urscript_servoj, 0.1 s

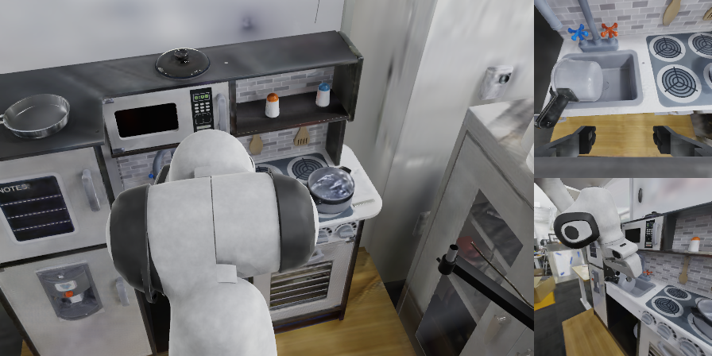R joints -19 15 1 -134 23 169 18, 541 -197 112, 35 -3 -94, -21 -98 -4, 63. Camera -194 58 991, 65 -32 -69, -42 -91 2
servoj([-0.3310, 0.2671, 0.0130, -2.3473, 0.3932, 2.9438, 0.3078])
rq_move(49)

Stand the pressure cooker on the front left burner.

servoj([-0.2949, 0.2363, 0.0562, -2.4149, 0.4338, 3.0274, 0.3422])
rq_move(44)
